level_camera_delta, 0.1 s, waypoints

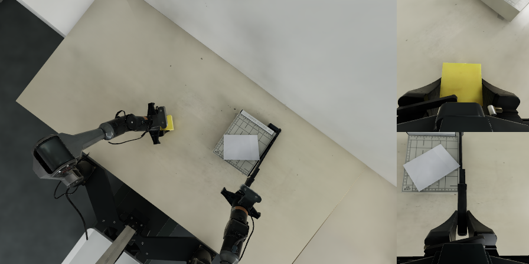R 172 984 -193, 25 91 34, 81 -1 -59, 18. L -142 1042 84, 49 87 6, 14 -1 -99, 57. Camera 1040, 0 100 5, 100 0 0

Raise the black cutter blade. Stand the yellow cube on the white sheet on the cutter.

R513435520502500498494 L505472498500502497490
